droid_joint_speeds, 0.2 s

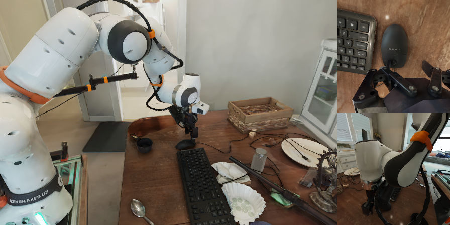R joints 13 47 12 -98 -16 144 36, 605 266 27, 0 0 -100, 5 100 0, 76. Camera 232 -491 617, 29 84 -46, 94 -33 -2

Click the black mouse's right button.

[-0.08, -0.35, 0.04, -0.38, 0.03, 0.04, -0.01, 0.11]
